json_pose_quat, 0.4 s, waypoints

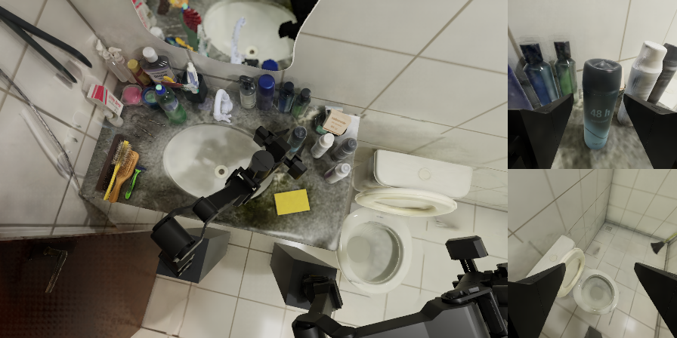R 158 -513 280, 35 -67 -66, -88 -47 1, 86. L 425 -55 112, 82 -52 -25, -53 -85 2, 63. Camera 148 9 927, 19 4 -98, 22 -98 0
{"right": {"position": [0.158, -0.513, 0.280], "rotation": [0.218, 0.781, -0.467, 0.354], "gripper": 0.086}, "left": {"position": [0.425, -0.055, 0.112], "rotation": [0.176, 0.761, -0.213, 0.587], "gripper": 0.063}}

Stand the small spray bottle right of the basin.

{"right": {"position": [0.158, -0.512, 0.280]}, "left": {"position": [0.382, -0.001, 0.127], "rotation": [0.153, 0.777, -0.190, 0.580]}}
